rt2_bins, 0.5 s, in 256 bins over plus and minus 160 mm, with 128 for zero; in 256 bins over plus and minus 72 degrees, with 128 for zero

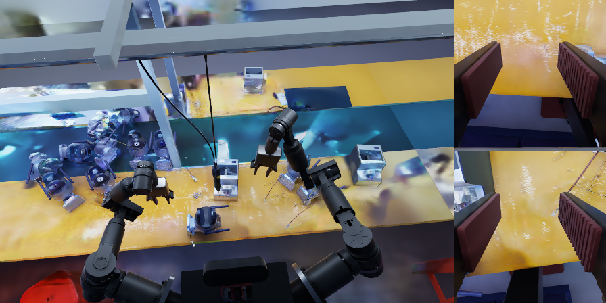R 457 -172 258, 11 6 -99, -21 -98 -8, 49. L 377 292 212, 9 6 -99, 3 -100 -6, 48. Camera -151 13 1350, 56 -3 -83, -8 -100 -2

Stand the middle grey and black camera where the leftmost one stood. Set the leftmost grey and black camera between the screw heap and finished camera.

0 193 28 127 126 127 123 107 103 41 156 131 121 130 106
